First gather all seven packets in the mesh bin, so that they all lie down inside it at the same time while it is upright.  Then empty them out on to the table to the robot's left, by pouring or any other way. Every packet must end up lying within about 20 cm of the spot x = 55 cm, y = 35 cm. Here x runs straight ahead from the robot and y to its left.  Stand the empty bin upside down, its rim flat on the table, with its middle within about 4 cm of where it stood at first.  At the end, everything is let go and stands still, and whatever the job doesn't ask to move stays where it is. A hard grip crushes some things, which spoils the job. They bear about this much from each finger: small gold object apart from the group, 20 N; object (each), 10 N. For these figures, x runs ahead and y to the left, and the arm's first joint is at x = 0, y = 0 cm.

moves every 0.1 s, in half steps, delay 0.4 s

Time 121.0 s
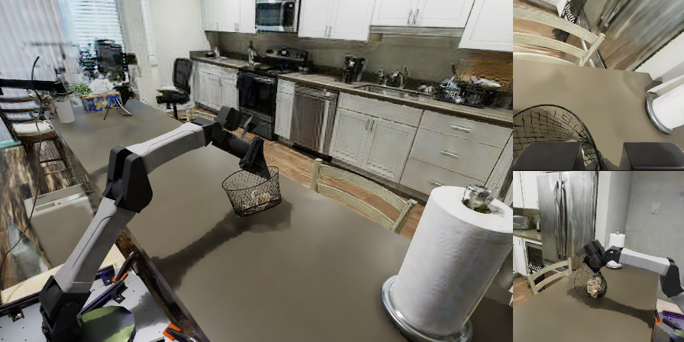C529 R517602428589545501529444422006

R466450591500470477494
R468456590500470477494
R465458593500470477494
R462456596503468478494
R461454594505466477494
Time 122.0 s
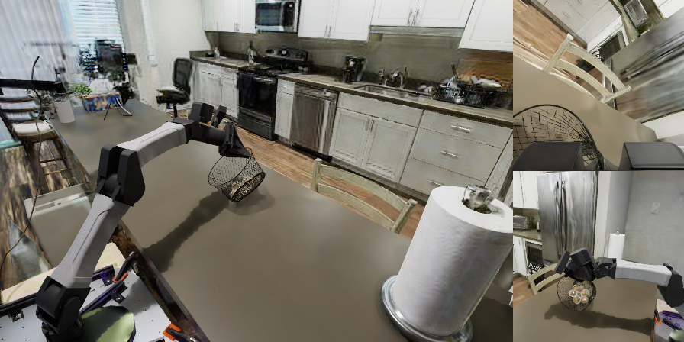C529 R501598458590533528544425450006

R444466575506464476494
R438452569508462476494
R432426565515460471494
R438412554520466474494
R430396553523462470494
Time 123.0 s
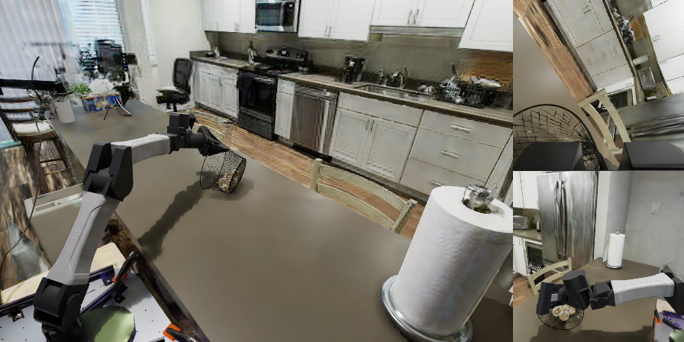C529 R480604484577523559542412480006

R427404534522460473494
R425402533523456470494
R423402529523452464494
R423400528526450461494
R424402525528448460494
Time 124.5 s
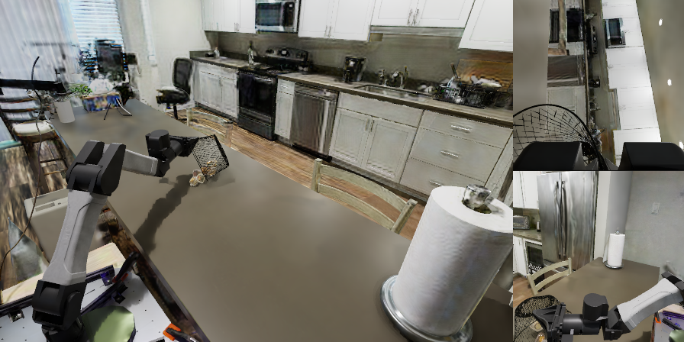C529 R445599502518492598500400491006

R459460485533474467494
R464450481534480471494
R467444478536482470494
R469442479536484470494
R474442480537484472494
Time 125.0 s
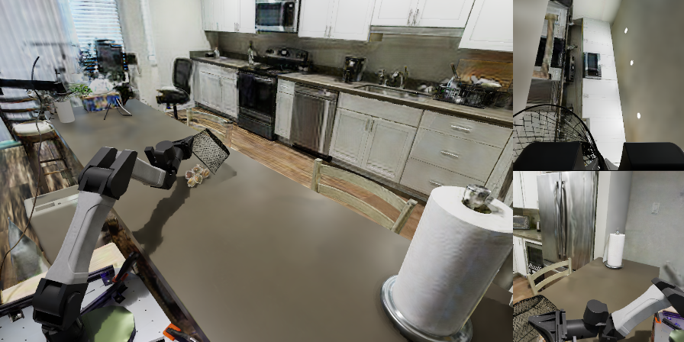C529 R441602504498480598484403480006

R477434478534488477494
R481428477532490482494
R483422476529494485494
R485422476528494488494
R488428477524494489494
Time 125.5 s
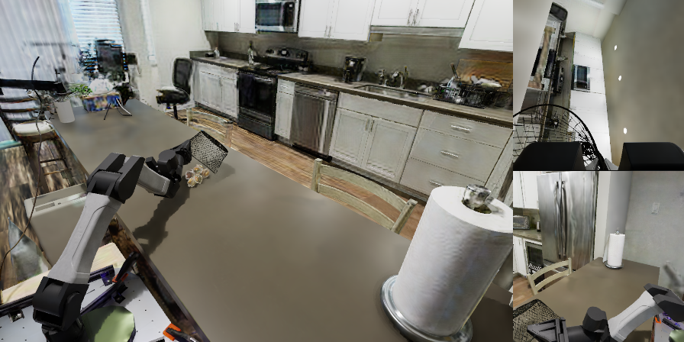C529 R437606504488474596476407472006

R488432479524494489494
R491436480522496490494
R493444481519498493494
R495456485513500495494
R497470491508500497494
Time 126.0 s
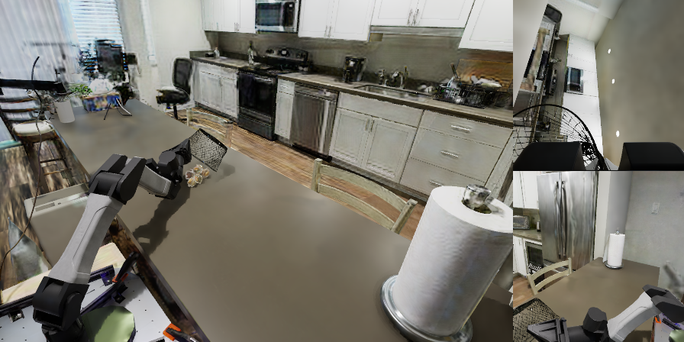C529 R436604504484470594474409467006

R498478494
R499482496
R499484496
R501486496
R501486496
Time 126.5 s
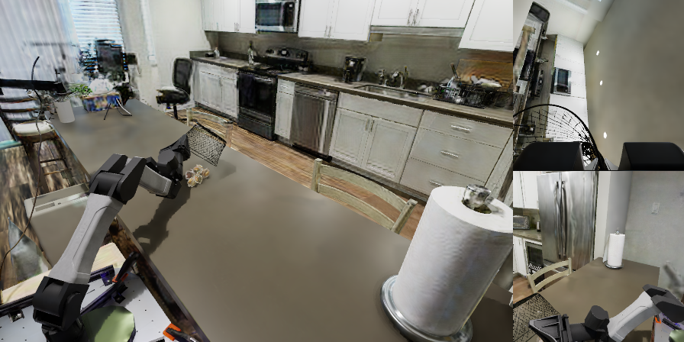C529 R435599502482464592472413460006

R499494498
R503504501
R501514504
R501516504
R501516504
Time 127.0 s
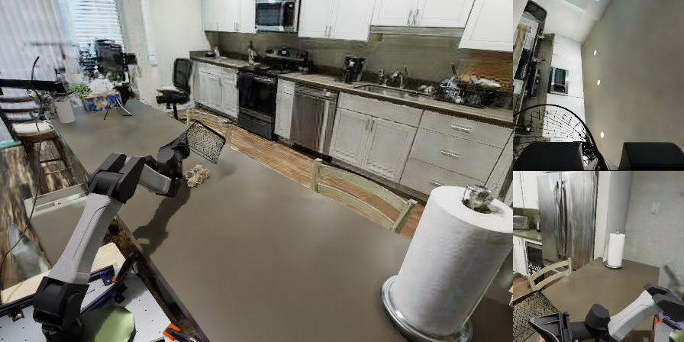C529 R435596502482463591471414459006

R501516504
R501516504
R501516504
R501516504
R501514504
R518500498496504501494
R536488494495508504494
R563480486495512504494
R583468477496518506494
R592454467500520506494
R568452471502516506494
R562456472504514505494
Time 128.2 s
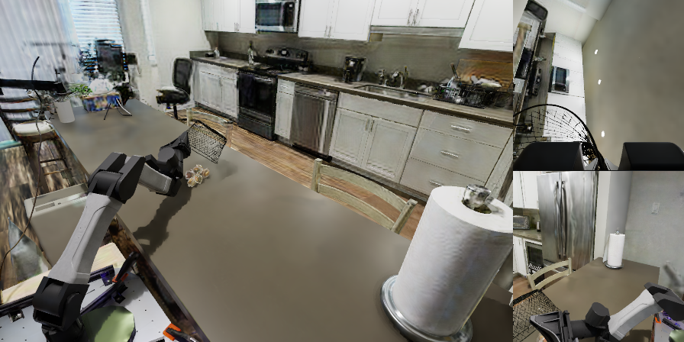C529 R438597501484465592471412462006

R562466472500514506494
R570474469498516507494
R553478477498512507494
R563474469501514508494
R568474465501516508494
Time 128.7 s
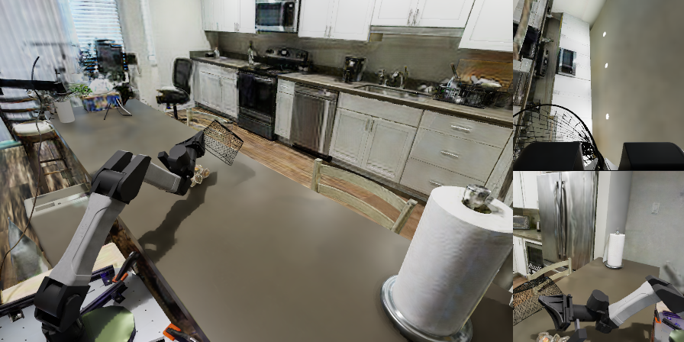C529 R454592496495465594468412466006

R574472459501516508494
R558470467503514508494
R561470463503514508494
R562472461503514508494
R569474454503516508494
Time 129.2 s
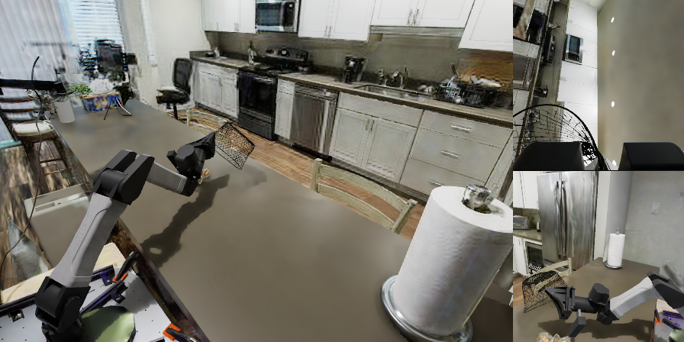C529 R467592492505468595467410471006

R553476464502512506494
R557476458503514508494
R560476455503516508494
R565476449503516508494
R551476458504514505494
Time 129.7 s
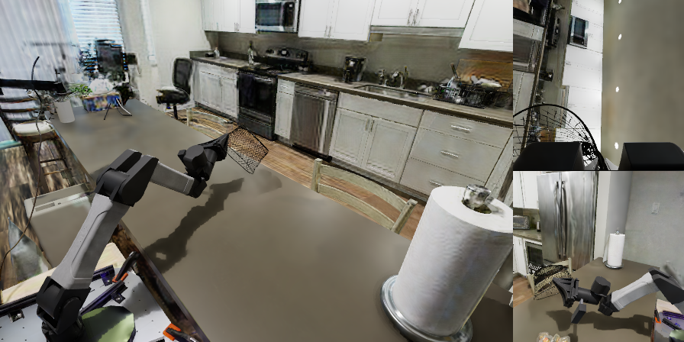C529 R480591485516469594466409475006

R553476453504514505494
R555478451505516507494
R561478444503516508494
R548476455504512505494
R552476450504514505494
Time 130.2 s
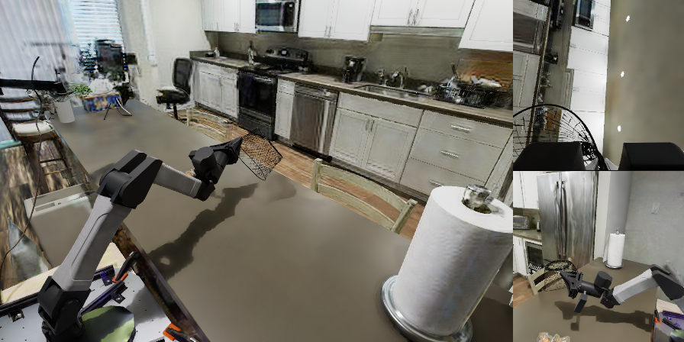C529 R495590476528470591466408480006

R553478445504516505494
R558480441505516507494
R543478453504512505494
R545478448506514504494
R546480443506516504494
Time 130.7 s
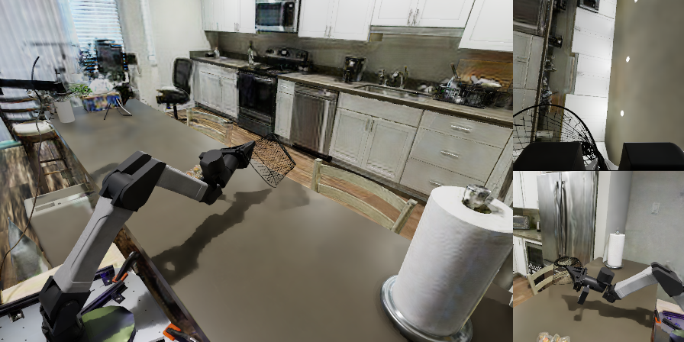C529 R506590467538471588466407484006

R552480437506518504494
R541480447506514504494
R543478442506514504494
R544478438506514504494
R548480432506516504494
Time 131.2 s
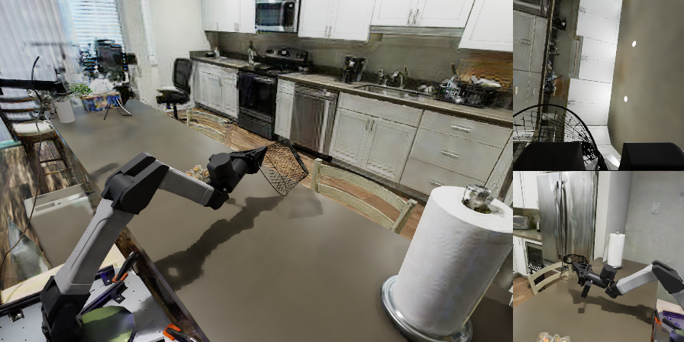C529 R516591458547472584467407487006

R538480446505514502494
R539482442505514502494
R537484438505516502494
R541486430505516502494
R531484444505514502494
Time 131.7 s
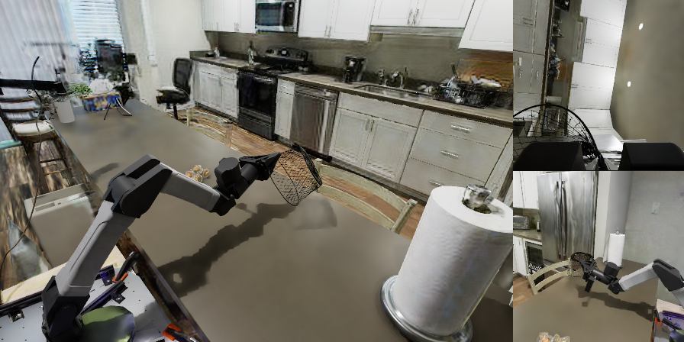C529 R526591446557472578467406491006

R533482437506516500494
R533482433506516500494
R537484425506518498494
R527480439506514498494
R527478433505516496494
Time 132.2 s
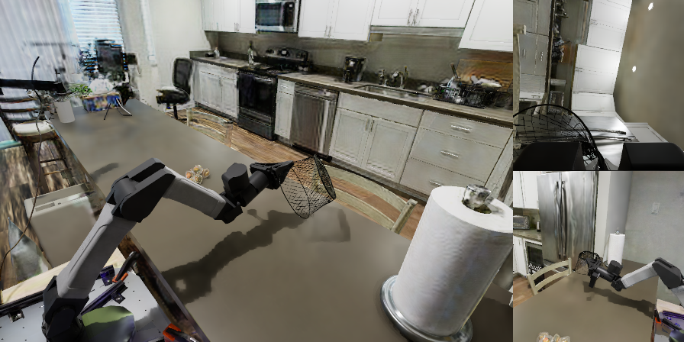C529 R536593434565474571468406495006

R526480431505516496494
R528484424505518496494
R521478439506514494494
R521478433506516492494
R519480429506516492494
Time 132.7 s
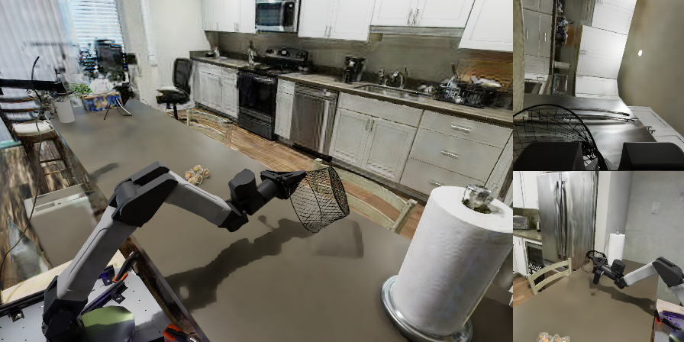C529 R544595421573475564469405498006

R523486422506518492494
R518486436504514492494
R518490432504516492494
R516498433504516492494
R516506433504518494494
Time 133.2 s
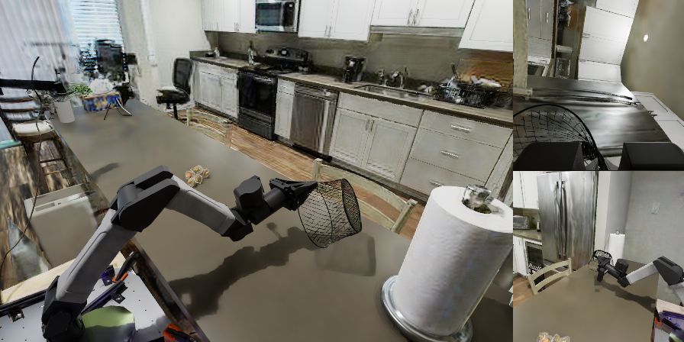C529 R550596407580475555470405502006

R515508441502514495494
R511520454502512495494
R508532468501508496494
R505544479501506497494
R506550487
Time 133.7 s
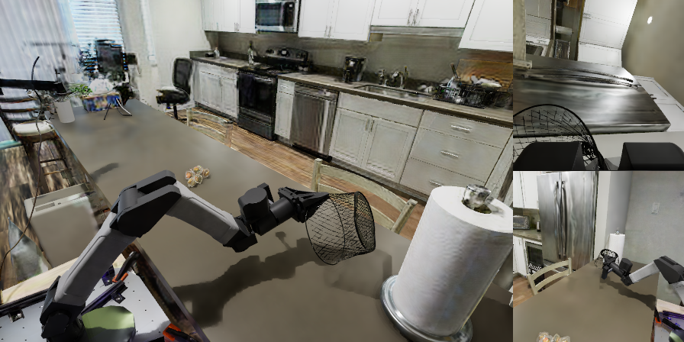C529 R555596394585473546468405504006

R507554489
R506548487501504502494
R506540487
R504536488
R504536488500504500494
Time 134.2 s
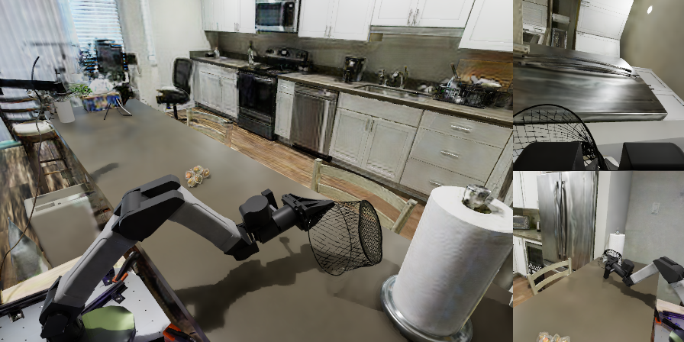C529 R556598388586471542466406505006

R505538490
R504536492
R503532497
R503528497
R504526499
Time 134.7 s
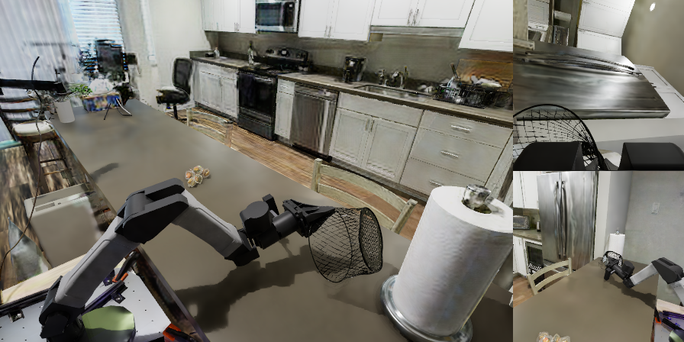C529 R557601386587471540467406505006

R504526499
R504524499
R501516497
hold
hold
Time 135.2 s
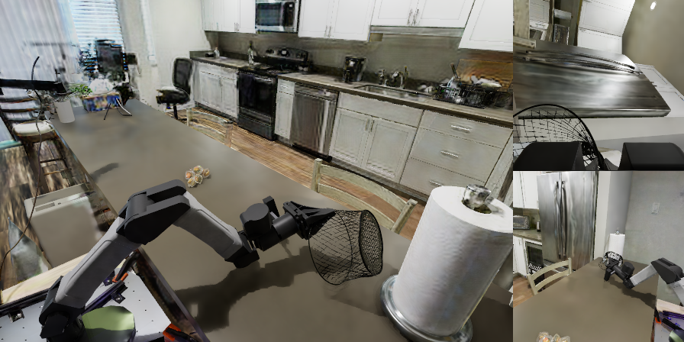C529 R557603386587471540467406505006

hold
hold
hold
hold
hold
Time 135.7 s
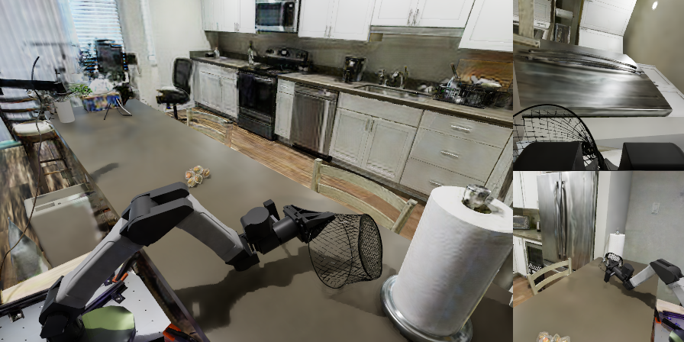C529 R557605385587472539467406506006

hold
hold
hold
hold
hold
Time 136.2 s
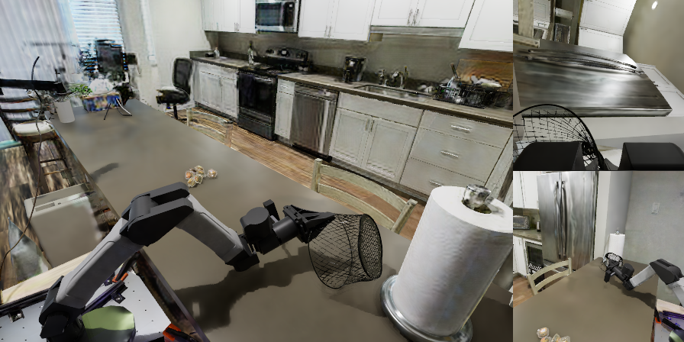C529 R557605385587471539467406506006

R485506516501496502514
R468510529501494504508
R471510527499494504507
R471504532503492508495
R472492529508492510500
R479482518509494507500
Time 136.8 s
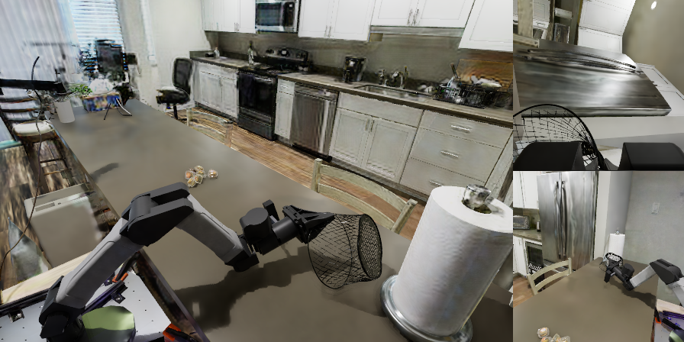C529 R556606385587472539467406506013

R479476518511494507500
R482476515513496506500
R479482518512494509500
R483484519512494509500
R485488518510494509500
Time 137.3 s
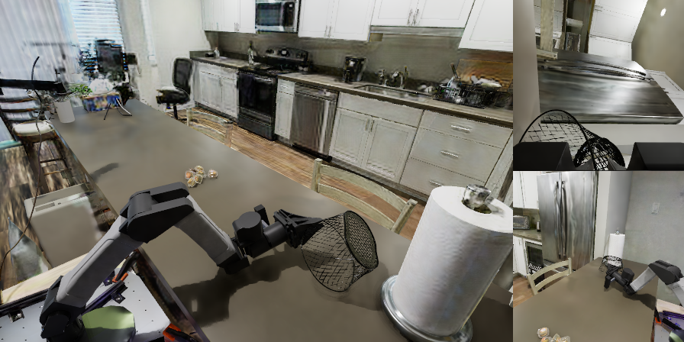C529 R551613389588478543473404506015

R487494517510494511500
R485498518510494511500
R486502520509494514500
R488502519509494514500
R492502518509496514500
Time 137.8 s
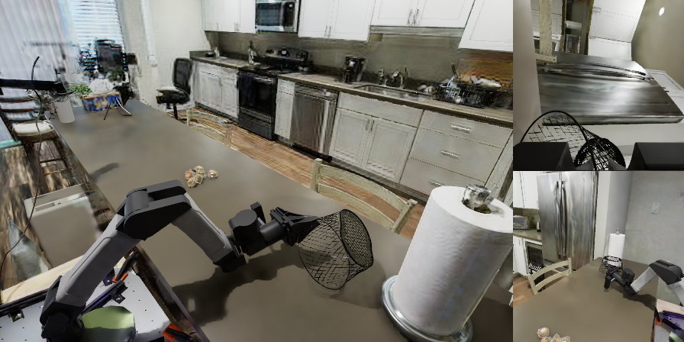C529 R549613390587478543474403503015

R495502515508496512500
R496502512507496513500
R498502511507496513500
R498502511507496513500
R498502511507496513500
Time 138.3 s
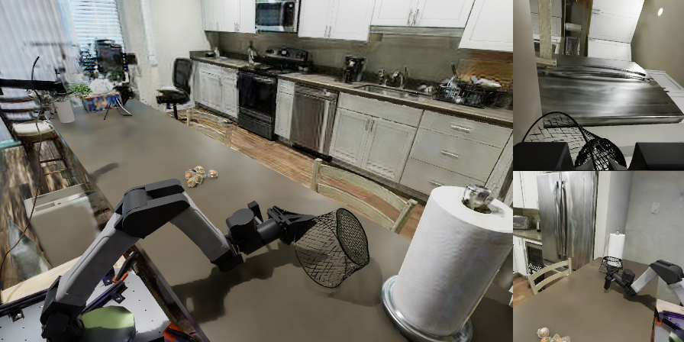C529 R547613391587478544475403502016

R498504511504496511500
R500508511501496510500
R500510506501498508500
R501512504
R501512502
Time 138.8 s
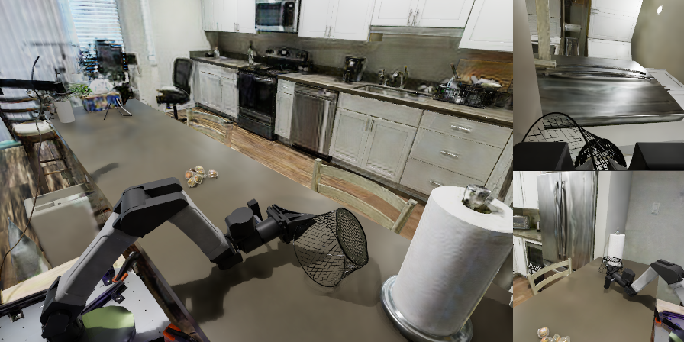C529 R547612392587478544477403498016

R501512502
R501512502
R501512502
R503512501
R503510501
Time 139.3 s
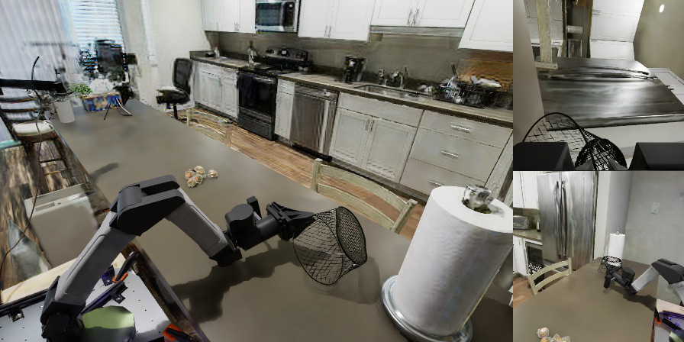C529 R547612393587480544479402498016

R502510499
R502510499
R502508499
R502508499
R502508499
R502508499
R502508499
R502508499
R502508499
R496500501498500501540
R491492503498500501540
R478490510498498501540
R469468515502496493523
R467458516509496495510
R471450515514494497500
R479462514518494508500
R489472510521494518500
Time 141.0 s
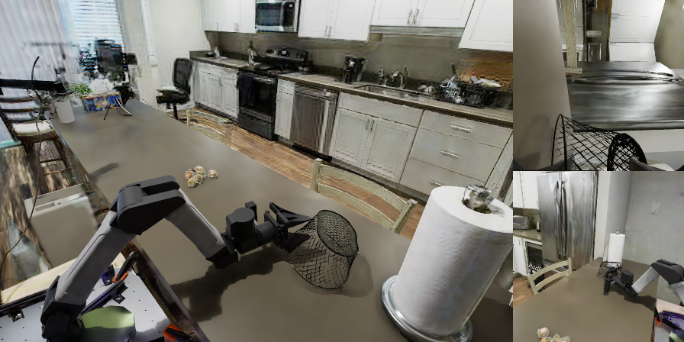C529 R545624395588495547495400499068

R494482508524494525500
R496488508525492529500
R497488510524492532500
R497488510525492534500
R496486512522492531500
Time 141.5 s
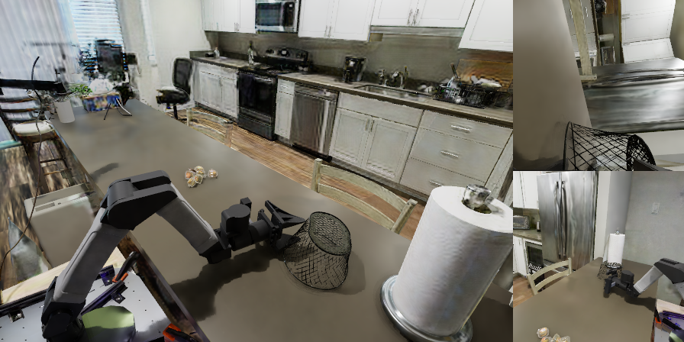C529 R541627397587504549510401489073

R494482513517492524500
R496474512514492514500
R496468512510492509500
R495464515508492506500
R495462517508492504500
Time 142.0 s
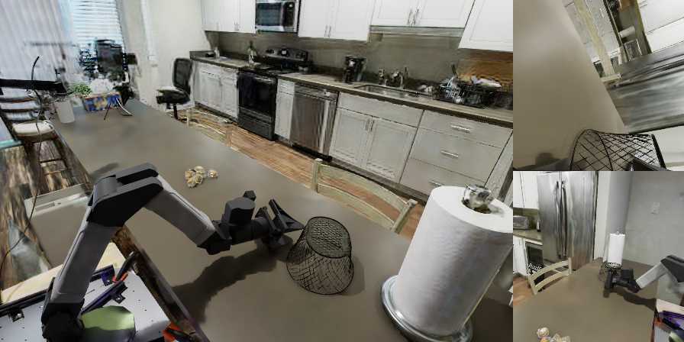C529 R538632398583521552539412474072

R499458515506492498500
R505454513503494490500
R507452513502492487500
R508452512499492485500
R508452512499492485500
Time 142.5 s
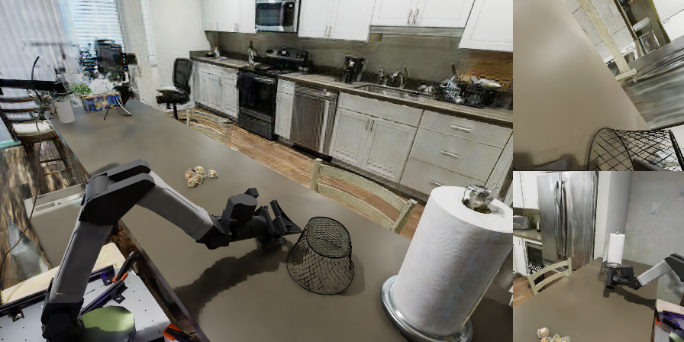C529 R535634398580528553550419469072

R508452512499492485500
R508452512498494484500
R510452509500494483500
R511454507500496483500
R512454504503498484500
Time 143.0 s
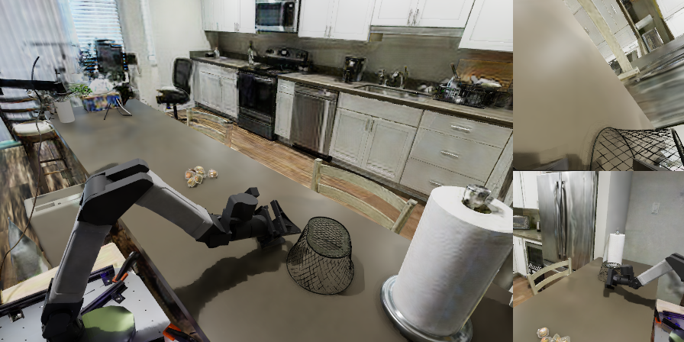C529 R535635399579530554552421468072

R513456502504502486500
R513460500504504486500
R510470499503504490500
R506484498502504493500
R503496497
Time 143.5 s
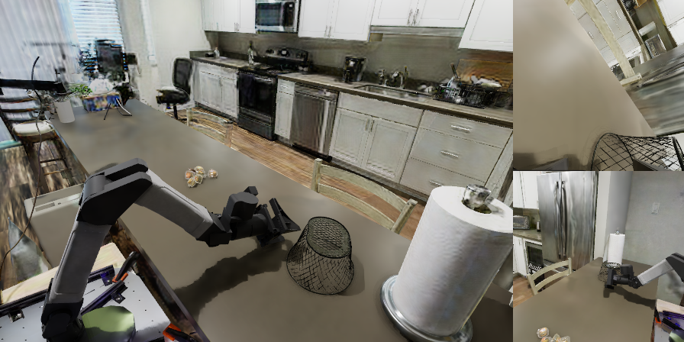C529 R535633400577529557552420471072

R503502497
R501504496
R499506498
R499508498
R499508498
